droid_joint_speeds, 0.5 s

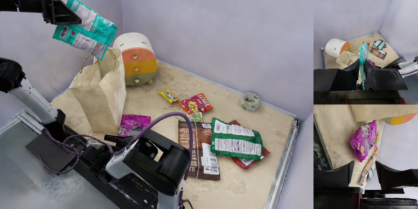R joints 97 92 35 4 57 -33, 120 -6 82, 79 42 -45, 47 7 88, 72. L joints -48 74 142 -82 -19 -11, 178 186 543, 86 -46 -24, -45 -89 11, 15. Camera -184 -364 819, 56 39 -73, 58 -82 0

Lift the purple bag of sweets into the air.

[-0.22, 0.29, 0.03, 0.42, -0.19, -0.45, 0.18, -0.57, -0.19, -0.43, -0.24, -0.69, -0.45, 1.00]
